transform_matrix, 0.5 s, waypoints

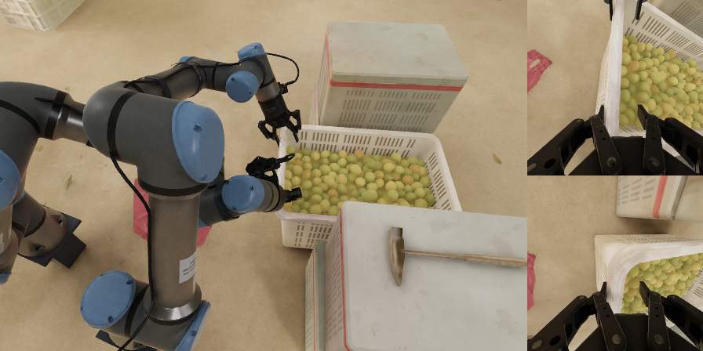R 661 -263 282, -3 -48 -88, 51 -76 40, 56. L 467 -373 285, 57 -4 -82, 51 -76 39, 56. Camera 42 -585 1073, 48 32 -82, 56 -83 0
right matrix: 0.857 0.514 -0.031 0.661 0.438 -0.758 -0.483 -0.263 -0.272 0.400 -0.875 0.282; gripper: 0.056
left matrix: 0.639 0.513 0.574 0.467 0.645 -0.763 -0.037 -0.373 0.419 0.394 -0.818 0.285; gripper: 0.056

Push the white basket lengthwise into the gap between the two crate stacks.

right matrix: 0.862 0.506 -0.030 0.662 0.429 -0.760 -0.489 -0.269 -0.270 0.409 -0.872 0.280
left matrix: 0.635 0.509 0.581 0.467 0.649 -0.760 -0.044 -0.373 0.419 0.404 -0.813 0.281
